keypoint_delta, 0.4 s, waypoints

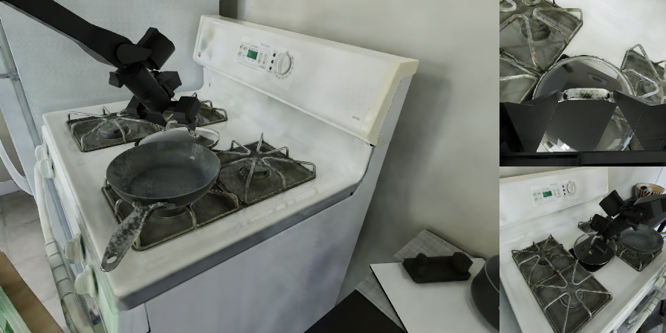R -162 323 708, 37 81 46, 88 -15 -44, 86. Camera 394, 3 52 85, 100 -6 0

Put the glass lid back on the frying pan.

R500500500536494481464506518
